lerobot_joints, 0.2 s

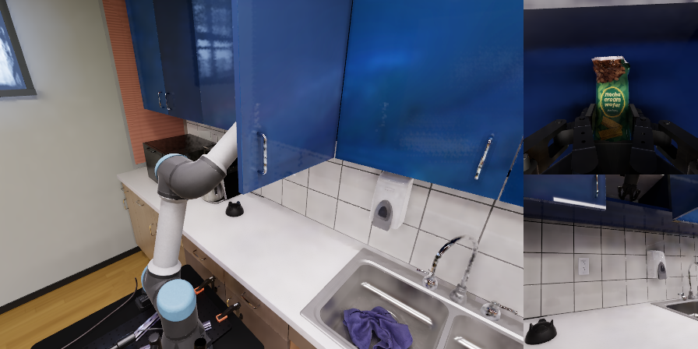R joints -184 -74 37 -94 -91 1, 675 86 670, 66 -6 -75, -9 -100 0, 36. Camera -235 -624 872, 65 65 -38, 71 -71 0
{"j1.pos": -183.9, "j2.pos": -74.1, "j3.pos": 36.6, "j4.pos": -94.4, "j5.pos": -90.7, "j6.pos": 1.0, "grip.pos": 42}

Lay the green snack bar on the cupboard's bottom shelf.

{"j1.pos": -183.9, "j2.pos": -74.4, "j3.pos": 37.1, "j4.pos": -94.5, "j5.pos": -90.8, "j6.pos": 1.1, "grip.pos": 0}
